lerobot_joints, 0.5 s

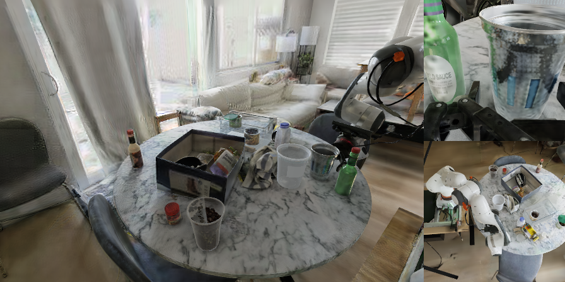R joints -40 58 -18 -87 47 67 14, 385 -247 48, 1 97 -23, 100 -2 -1, 88. Camera 117 507 506, 71 -54 -45, -61 -79 -3
{"j1.pos": -40.1, "j2.pos": 57.7, "j3.pos": -17.8, "j4.pos": -86.6, "j5.pos": 47.5, "j6.pos": 67.5, "j7.pos": 14.5, "grip.pos": 100}

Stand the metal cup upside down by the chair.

{"j1.pos": -38.1, "j2.pos": 54.7, "j3.pos": -17.5, "j4.pos": -93.1, "j5.pos": 49.6, "j6.pos": 71.2, "j7.pos": 13.7, "grip.pos": 100}
